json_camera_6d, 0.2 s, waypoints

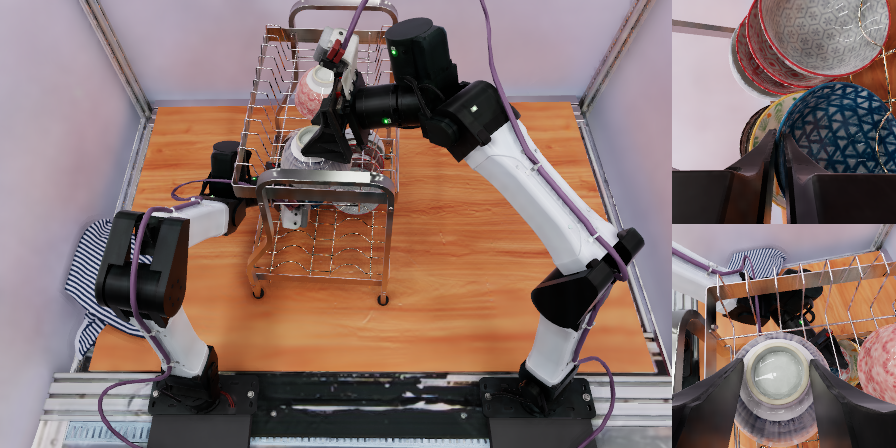R -35 -134 723, -92 2 39, 20 -83 52, 50. L -66 -106 1021, 86 -20 47, -10 83 54, 7. Camera 962, -3 -51 -86
{"right": {"position": [-0.035, -0.134, 0.723], "rotation": [-0.331, -0.557, -0.762, 0.204, -0.830, 0.519], "gripper": 0.050}, "left": {"position": [-0.066, -0.106, 1.021], "rotation": [0.505, 0.511, -0.695, -0.099, 0.835, 0.541], "gripper": 0.007}}

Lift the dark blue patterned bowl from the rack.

{"right": {"position": [-0.038, -0.137, 0.725], "rotation": [-0.320, -0.549, -0.772, 0.220, -0.836, 0.503], "gripper": 0.010}, "left": {"position": [-0.065, -0.110, 1.005], "rotation": [0.467, 0.693, -0.549, -0.114, 0.663, 0.740], "gripper": 0.000}}
